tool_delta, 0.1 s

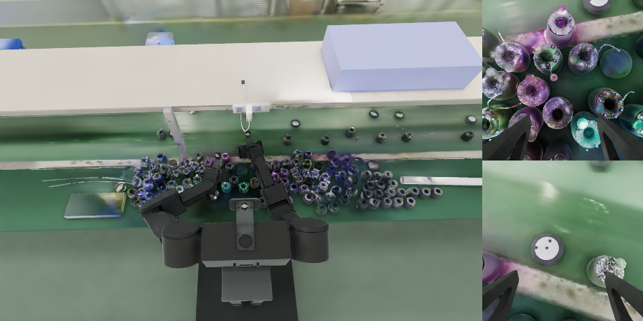R 19 1240 796, -19 73 66, 96 -1 29, 88. L -133 1225 631, 9 87 49, 98 0 -18, 67. Camera 1341, -1 87 50, 100 2 0

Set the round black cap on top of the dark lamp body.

R500484525503493499499 L495503500499499501501
